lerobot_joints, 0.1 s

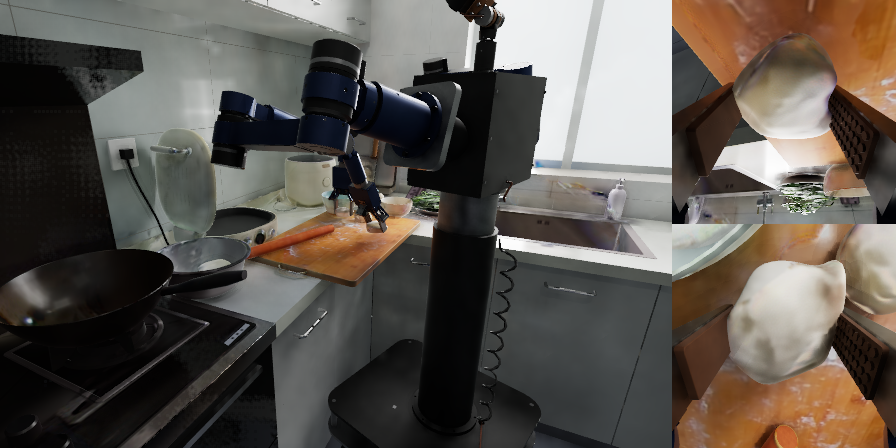R joints -2 76 -59 -83 -74 -55, 517 -147 58, 0 0 -100, -92 -40 0, 55. L joints 4 76 -84 87 -43 11, 291 -72 73, -1 -47 -88, 100 -4 1, 53. Camera -453 883 490, 66 -68 -32, -71 -70 0
{"right_j1.pos": -1.8, "right_j2.pos": 76.5, "right_j3.pos": -58.9, "right_j4.pos": -82.6, "right_j5.pos": -73.7, "right_j6.pos": -54.9, "right_grip.pos": 73, "left_j1.pos": 4.4, "left_j2.pos": 75.9, "left_j3.pos": -83.7, "left_j4.pos": 87.0, "left_j5.pos": -43.3, "left_j6.pos": 11.4, "left_grip.pos": 70}

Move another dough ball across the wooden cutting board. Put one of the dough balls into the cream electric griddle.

{"right_j1.pos": 1.3, "right_j2.pos": 79.0, "right_j3.pos": -55.6, "right_j4.pos": -80.2, "right_j5.pos": -76.1, "right_j6.pos": -55.2, "right_grip.pos": 68, "left_j1.pos": -1.1, "left_j2.pos": 72.7, "left_j3.pos": -86.0, "left_j4.pos": 81.2, "left_j5.pos": -45.4, "left_j6.pos": 12.3, "left_grip.pos": 67}
